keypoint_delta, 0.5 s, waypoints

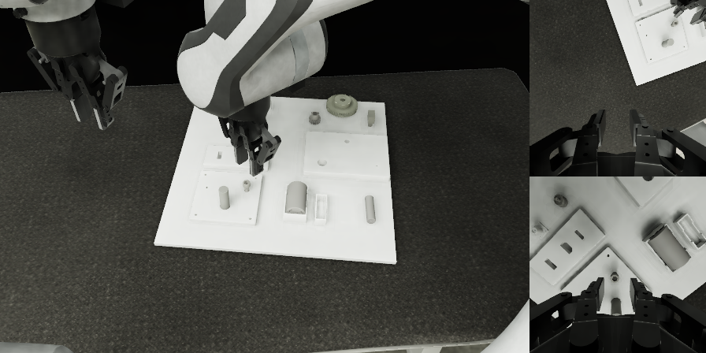R -34 618 603, 1 100 -4, 65 -3 -76, 30. L -229 449 528, 0 100 0, 90 0 -44, 27. Camera 706, -1 74 67, 100 1 0

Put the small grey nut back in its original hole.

R495518493496499512501502505 L500500500500500499500500499
